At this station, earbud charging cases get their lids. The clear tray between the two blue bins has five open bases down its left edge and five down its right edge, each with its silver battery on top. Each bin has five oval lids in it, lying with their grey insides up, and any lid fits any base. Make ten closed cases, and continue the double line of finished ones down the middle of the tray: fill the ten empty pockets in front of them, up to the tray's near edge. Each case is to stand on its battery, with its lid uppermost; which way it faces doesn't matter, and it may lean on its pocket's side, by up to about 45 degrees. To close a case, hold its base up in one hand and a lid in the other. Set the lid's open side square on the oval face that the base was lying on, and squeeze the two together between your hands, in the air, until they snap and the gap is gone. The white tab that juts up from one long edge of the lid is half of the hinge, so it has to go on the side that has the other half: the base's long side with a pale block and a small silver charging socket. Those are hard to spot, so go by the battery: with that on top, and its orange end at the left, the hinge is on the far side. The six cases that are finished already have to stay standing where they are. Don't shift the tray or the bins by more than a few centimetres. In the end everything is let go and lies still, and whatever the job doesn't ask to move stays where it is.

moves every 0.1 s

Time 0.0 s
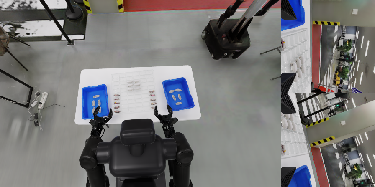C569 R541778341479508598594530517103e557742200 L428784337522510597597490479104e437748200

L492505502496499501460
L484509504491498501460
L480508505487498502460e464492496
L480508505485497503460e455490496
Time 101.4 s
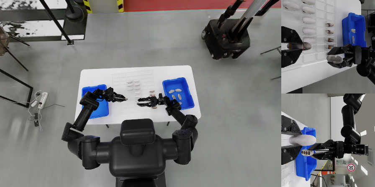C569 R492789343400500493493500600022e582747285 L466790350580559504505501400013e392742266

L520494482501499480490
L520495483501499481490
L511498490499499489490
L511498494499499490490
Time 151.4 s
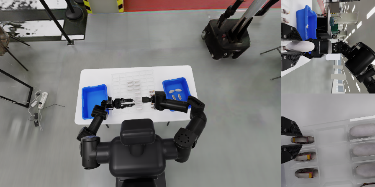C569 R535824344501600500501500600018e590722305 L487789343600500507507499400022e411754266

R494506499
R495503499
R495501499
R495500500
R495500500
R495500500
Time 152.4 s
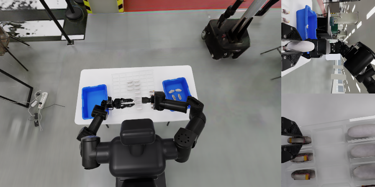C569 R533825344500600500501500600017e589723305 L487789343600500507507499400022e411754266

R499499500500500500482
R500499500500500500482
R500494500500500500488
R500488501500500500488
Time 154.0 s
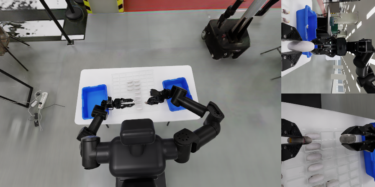C569 R516794345439579496496502600012e610715290 L487789343600500507507499400022e411754266

R491494500499501518490
R491495500499501518490
R490495500498501518490
R489496499498501518490
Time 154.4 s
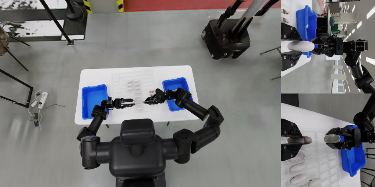C569 R510790345419559496496502600012e610720286 L487789343600500507507499400022e411754266

R484496498499500519490e489525492
R484498498498500519490e485529493
R483498498498500520490
R485499499499500518490
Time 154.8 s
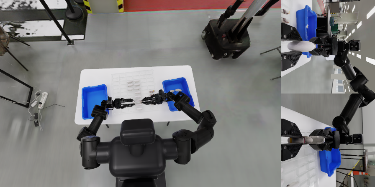C569 R502787344406533494494502600012e604730284 L487789343600500507507499400022e411754266

R491502499499501510490
R493502500499501508490
R492499500499500510490
R491501499498500509490
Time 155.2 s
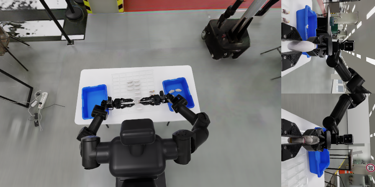C569 R498787344402519494494502600013e597737284 L487789343600500507507499400022e411754266

R493501500499500507490
R496500500500500505490
R496501499500500507490
R494500499499500511490
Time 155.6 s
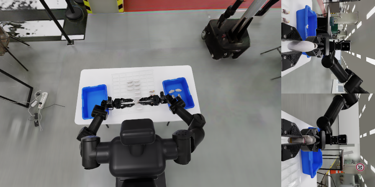C569 R496786344400508494494502600013e591741284 L487789343600500507507499400022e411754266

R493502499499500510490
R498503501499500504490
R501501502
hold
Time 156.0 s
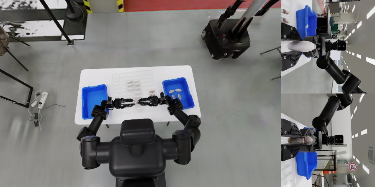C569 R495787344400501493494503600013e586745284 L487789343600500507507499400022e411754266

hold
hold
R497499500
R493499499
R492500499
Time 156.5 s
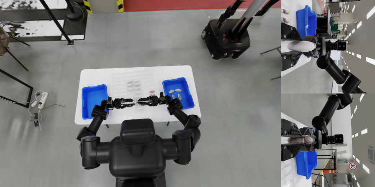C569 R494787344400502494494503600013e586745284 L487789343600500507507499400022e410754266

R492500497 L503499498
R492499496 L506499497
R492499494 L507500495
R492500493 L509500493
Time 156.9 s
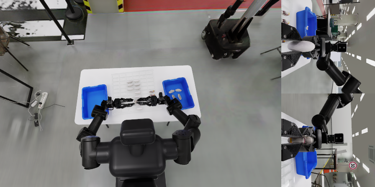C569 R492786344400502495495502600012e586745284 L487789343600501509509499400022e410754265

R492500492 L509500493
R494500494 L507500495
R495500494 L507500495
R495500494 L507500494
R495500494 L507500495
R495500494 L507500495
R495500494 L507500495
R495500494 L507500495
R495500494 L507500495
R495500494 L507500495
R495500494 L507500495
R495500494 L507500495
R495500494 L507500495
R499500495500499501529 L505500495
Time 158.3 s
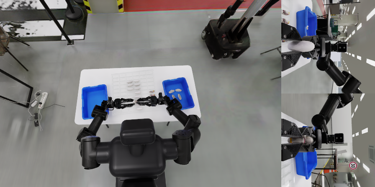C569 R491786344400502495495502600014e587745284 L487789343600501508508499400022e410754264

R503500495499499500529 L504501495
R514501499497502496524 L497503498500501505490
R527503503496506493509 L489506502499500510490
R534504506495508491500 L487506506499500512490
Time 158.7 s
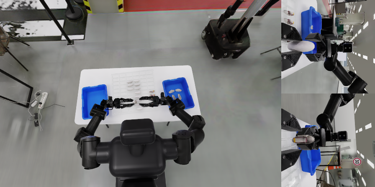C569 R498787345400508500501507600040e594741281 L485791343599509508508499400022e406752264

R533504507494508491500 L489506507500501512490
R533502510494507490500 L491503510500501513490
R532503511494507490500 L492503512500500513490
R532502513495508490500 L494502513500501513490
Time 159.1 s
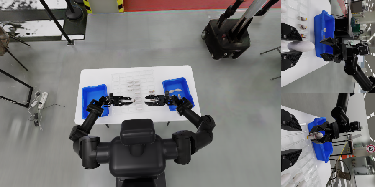C569 R510789349403522510514515598040e605732278 L482793348596528507508499400022e400747266

R532502514495508490500 L494504513499501513490
R531502515495508490500 L495501515500500513490
R530502517495508490500 L495502515500500513490
R530502517494508490500 L496501514500500513490
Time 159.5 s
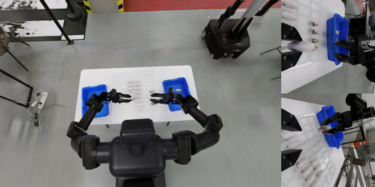C569 R522790356409537519528520594040e611724277 L479795353589546507508499400022e397743271

R531502518495509490500e510486496 L496502515500500513490
R531502517495508490500e509487496 L497501515500501513490
R531502515495508491500 L497501515500501513490
R532502515495509491500 L499500515500501512490
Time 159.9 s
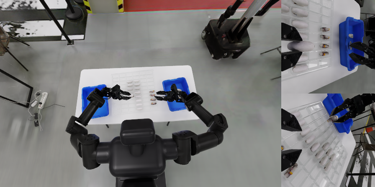C569 R534792363418551526542523588040e615719276 L477796360578562506508499400022e397740278

R533502515495509490500 L499501515500500512490
R533502514495508490500 L499502515500500513490
R533501513495508490500 L500502514500501513490
R533502512495508490500 L500503514500501512490
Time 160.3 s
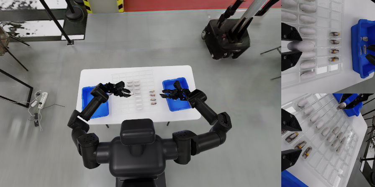C569 R547794368430564531556523580040e617714277 L476798366566575505509500400022e400736286

R533501511495508490500 L499505514500500512490
R535501509494509490500 L497507514499500513490
R536501507495509490500 L498507513499500513490
R535504505495508490500 L498508513500500513490
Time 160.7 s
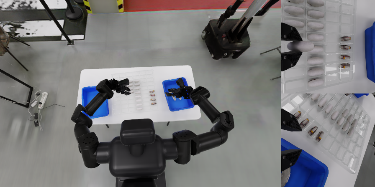C569 R561796371444576533568520570040e618711278 L474801371551586505509500400022e406733294

R534508503495508490500 L498510512499500513490
R531514503495509490500 L498512511499500513490
R528519502494509491500 L498512510499500513490
R520524502494508491500 L498513507499500513490
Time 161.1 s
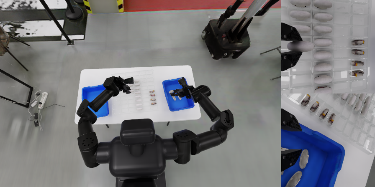C569 R573803372460586532579514559040e617711280 L473806375534594503509500400022e414730301

R515527501494508491500 L498513507500500513490
R507517500496504495500e492513505 L499508504500500508490
R505515500497504496500e492513504 L499508502499500507490
R506517500497506495500 L496510503499500509490
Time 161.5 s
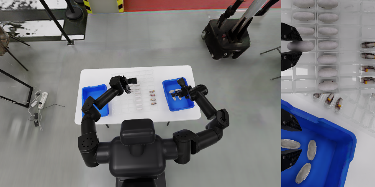C569 R578810373472591530585509552040e613716283 L472810377521598502509500400022e421728305

R503519498496505495500 L500510502500500508490
R502511499497503497500 L499506501500500505490
R501508501498503497500 L498506501500500505490
R503509501497504496500 L498507502500500507490
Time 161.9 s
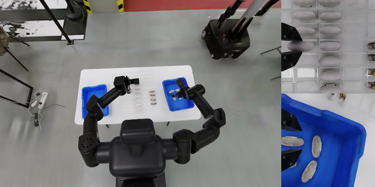C569 R579816372479594528588506547040e610719286 L472812378513599502509501400022e427728307

R499509500497504497500 L500508500499500506490
R501507501498503496500 L499507500499500506490
R500505500498502497500 L497505501500500505490
R500505501498503497500 L499505501500500505490
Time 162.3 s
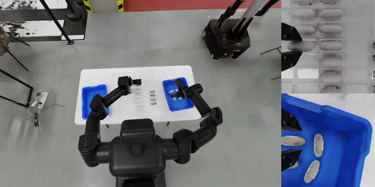C569 R580819372485596525591503542040e607721288 L472815378506600501509500400022e433727308

R501507501498504496500 L497507501500499506490
R500506501498504497500 L499506500500500506490
R499503500 L499503500500500504490
hold
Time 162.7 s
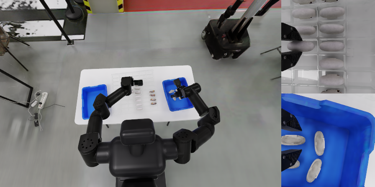C569 R580820372490597524592500539040e605723290 L472817378500600501509501400022e437726309

L498500500
L498501500
hold
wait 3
R499505501 L499505500
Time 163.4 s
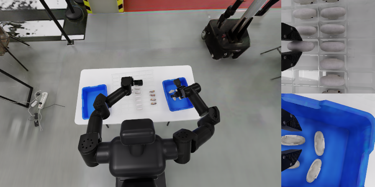C569 R580821372490597524592500538040e605723290 L472817378499600501509501400022e438727309

R499509502500499499500 L499509499
R498510502 L501511498
R498508501 L502510498
R500505501 L501506498
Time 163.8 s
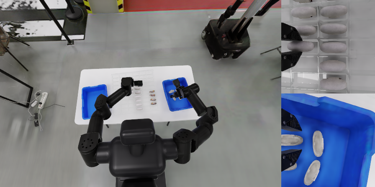C569 R580824373490597524592499539040e603724291 L471820378499600501509501400022e439727308

R500506501 L501506498
R499507501 L501507499
R498507501 L502509498
R499505501 L502507498
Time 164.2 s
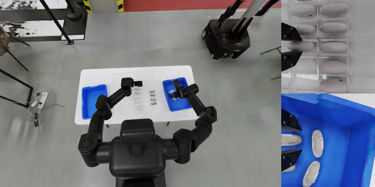C569 R580827374491597524592499539040e602725292 L471823378498600501509501400022e441728308

R499502501 L502504498
L502501499
L502500499
L502500499
L501501499
L501501499
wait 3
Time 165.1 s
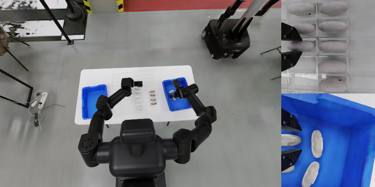C569 R579827374490597524592499539040e601725292 L471823378499600501510501400022e441728308

R500500500500500500474 L500500499500500500516
R500500500500500500474 L500500500500500500516
R501494498500500500481 L499493500500500500513
R501487497500500500492 L499486500500500500506
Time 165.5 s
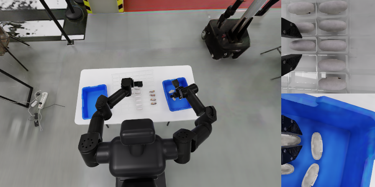C569 R578826373490597524592500540022e603724291 L472822377499600500510500400036e439728308

R504470493503496505492 L501473500501500495500
R505457489506492510492 L503462500501500489500
R502452485508491511490 L503458498502500485500
R493452482509490512490 L505459495502500483500
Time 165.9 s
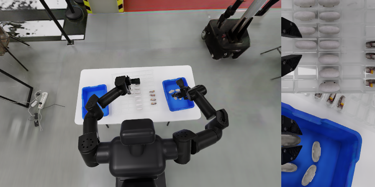C569 R576808369471591530586510550022e614715281 L474807376516599502509501400037e424727306

R486455481509489512490 L508463488501500481500
R483459480508490511490 L510464486501500481500
R479469482508490512490 L512470484502500482500
R480476484508490512490 L512475483502500482500
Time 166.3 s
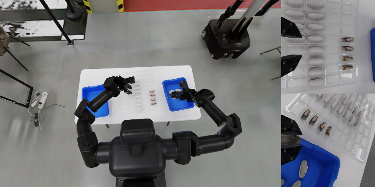C569 R566792364449578536574518565022e622703271 L479794371542591504509500400037e410730299

R479482484507490512490 L512483481501501482500
R479485484507489512490 L510486482501500482500
R478489485507490512490 L511490481501500482500
R478490486507490512490 L511492481501500482500
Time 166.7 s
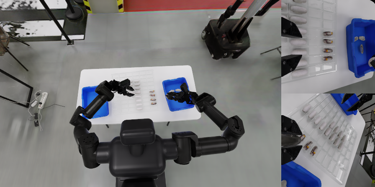C569 R555784359429562534558523578022e624701267 L484787364565576506508501400037e403737288

R477492486507490512490 L511494480500500482500
R475493488507491512490 L511495479500500482500
R472493488507490513490 L512496480501499482500
R472492489508490513490 L513497480500499482500
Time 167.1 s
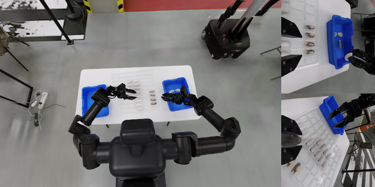C569 R544779354414543528540522589022e622707267 L491784356583555507508500400037e400743276

R472493490508491513490e490531498 L514497480500500483500
R472493489507490513490e487535499 L515497482500500483500
R473491492508491514490 L517496483500500482500
R473490494508491513490 L517497485500500482500
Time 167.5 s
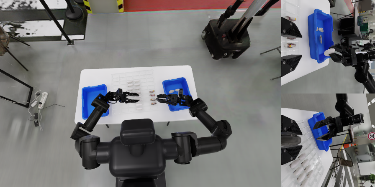C569 R531775349404522518522518596022e617720268 L498781349595532507508501400037e403749268

R471491493508491513490 L519498486500500482500
R472490496508491513490 L519498488500500483500
R483496498504495508490 L512500492499500490500
R486497500504496506490 L511500495499500491500
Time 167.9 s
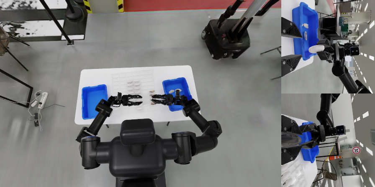C569 R522772346400506508509511599022e609732271 L504779346599512508508500400037e411754264

R485495498505494507490 L513496496501500489500
R483495498505494508490 L514500495500500490500
R490498500503497505490 L509500497500500494500
R492499501503497505490 L509499498500500494500
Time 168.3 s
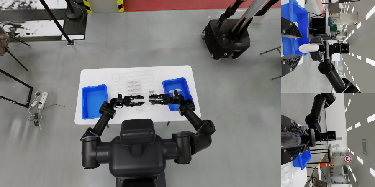C569 R516770345400496500500506600022e602738274 L508778345600499508508500400037e417757264

R493498500504496505490 L509498498500501493500
R492498501503497505490 L509499498500501493500
R494498501502498504490 L508499500500500494500
R495498501502498503490 L506498501500500496500
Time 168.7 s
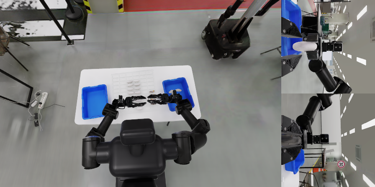C569 R513769345401490495495501600022e596742276 L512778344599490508507499400037e423758265

R495498501501499502490 L506498501500500497500
R494499501501499502490 L507497501e501498508
R495499500 L506498500501501498500e498497508
R498499501 L503500499
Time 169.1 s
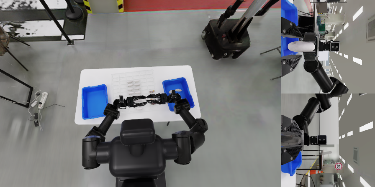C569 R511769345401487493493500600022e594743277 L514777344599487508508500400037e424758267

R500500501
hold
hold
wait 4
L500500500500500500463
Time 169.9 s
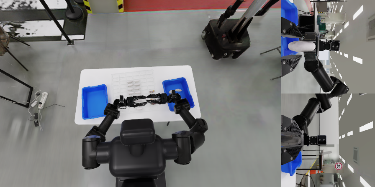C569 R511769345401487493493500600022e594743277 L514777344599487507507500400032e424757267

L500499500500500500463
L500499500500500500474
L500499500500500500479
L500499500500500500479
L500499500500500500479
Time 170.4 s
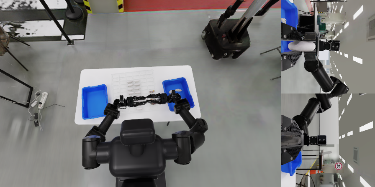C569 R511769345401487493493500600022e594743277 L514777344599487507507500400022e424757267

R502500500500500500514 L499500499
R503501500500500499511 L497500499
R510504501500500492508 L489503499
R516506502500501485500 L481507499499499501490
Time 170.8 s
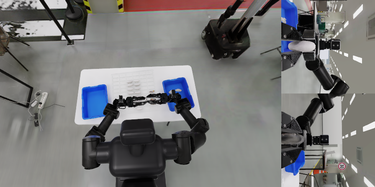C569 R513770345400495494494501600032e597741278 L512777344599487506507500400022e422757267

R523510507501501481500 L473510501499499503490e483496498
R523513508501499481500 L471512499500500504490e481495499
R521515514501500480500 L471514499500500504490
R518517517501501480500 L472515499499500504490
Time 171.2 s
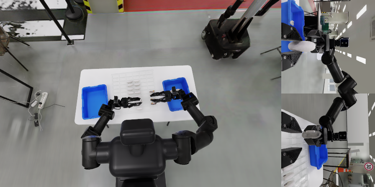C569 R521777350403523495495501600032e605732279 L501782343599491506506500400022e416756266

R514517518501500480500 L471516500499499504490
R512518519500500480500 L470516501500499504490
R509516521501500481500 L474515501500499505490
R508516521501500481500 L479512501499499505490
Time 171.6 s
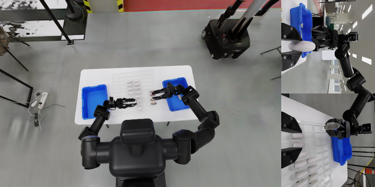C569 R525786358414551496496502600032e605727285 L490787343600497507507500400022e413754266

R505517521501500481500 L484508501499500504490
R501517520501500481500 L488507500
R499518518501500481500 L493504501
R499518517501500481500 L496502502
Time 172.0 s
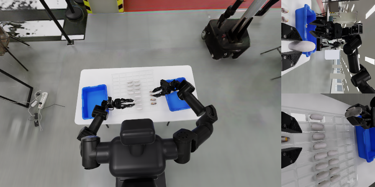C569 R528796366433574498498502600032e602724292 L487789342600499506506499400022e411754266

R499520515500499481500 L498501502
R499521514500499481500e478504520 L498501502
R500524513500500481500e477505519 L498500501
R499525511500501482500
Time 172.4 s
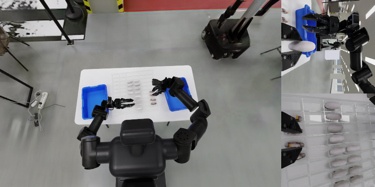C569 R529806373457590499499501600032e593725300 L487789343600499507507499400022e411754266

R500524507500500483500
R499520504500499486500
R500516502499500488500
R500509500499500493500
